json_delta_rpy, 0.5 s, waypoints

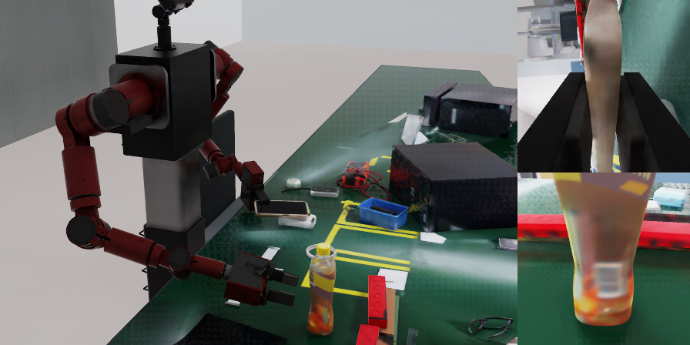R 577 -509 103, 96 19 -21, 20 -98 0, 78. L 315 46 71, 68 -70 -20, -14 15 -98, 10. Camera 943 -1741 866, -32 88 -34, 94 34 0

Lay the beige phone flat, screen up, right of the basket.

{"right": {"position": {"x": 0.0, "y": -0.1, "z": 0.0}}, "left": {"position": {"x": 53.0, "y": -9.3, "z": 31.7}, "rotation": {"roll": 2.3, "pitch": 2.5, "yaw": -0.1}, "grip": 0.00}}
